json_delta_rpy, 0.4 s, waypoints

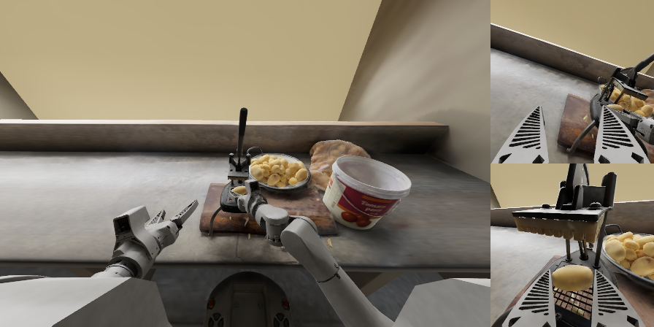R 404 52 196, 84 35 -42, 36 -93 -7, 86. L 225 264 283, 93 1 -36, 12 -95 28, 119. Base. Camera -108 23 693, 84 0 -54, 0 -100 0

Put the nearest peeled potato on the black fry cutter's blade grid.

{"right": {"position": {"x": -0.8, "y": 1.8, "z": -1.4}, "rotation": {"roll": -0.3, "pitch": 0.0, "yaw": 0.1}, "grip": 0.95}, "left": {"position": {"x": 4.7, "y": -5.4, "z": 14.0}, "rotation": {"roll": 1.3, "pitch": -2.5, "yaw": -4.8}, "grip": 0.67}, "base": {"forward": -0.1, "left": 0.0, "turn_left": 0.0}}
